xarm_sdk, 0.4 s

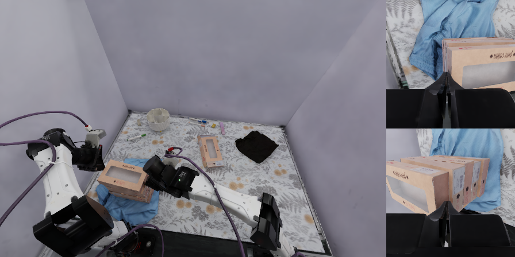R 197 259 176, 42 58 -70, -8 -74 -67, 0. L 223 451 206, 47 -19 -86, -9 -98 17, 0. Camera -42 64 805, 66 4 -75, 10 -99 3
right.set_servo_cartesian([196.8, 259.3, 176.3, -136.4, -15.0, -20.4])
right.set_gripper_position(0)
left.set_servo_cartesian([223.3, 451.3, 205.9, 169.2, -28.6, -0.2])
left.set_gripper_position(0)

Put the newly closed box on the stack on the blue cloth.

right.set_servo_cartesian([205.1, 263.2, 200.2, -131.8, -16.2, -23.6])
left.set_servo_cartesian([220.8, 436.8, 199.0, 164.5, -27.8, 1.5])
